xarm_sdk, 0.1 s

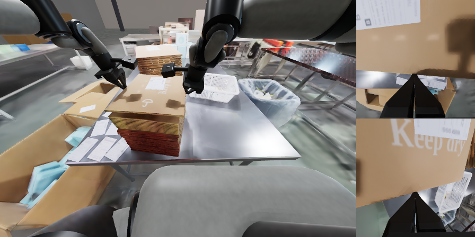R 430 20 275, 36 16 -92, 93 -9 35, 0. L 458 294 279, 9 -20 -98, -99 7 -10, 0. Base. Camera 63 61 499, 69 0 -72, 0 -100 0
right.set_servo_cartesian([430.3, 20.0, 275.1, 159.2, -10.7, 88.2])
right.set_gripper_position(0)
left.set_servo_cartesian([457.6, 294.3, 279.3, -174.0, -11.3, -95.4])
left.set_gripper_position(0)
base.move(0.0, 0.0, 0.0)

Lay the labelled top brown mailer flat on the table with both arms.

right.set_servo_cartesian([435.9, -16.1, 275.8, 159.1, -11.1, 90.0])
left.set_servo_cartesian([459.2, 258.6, 280.5, -173.5, -11.4, -93.6])
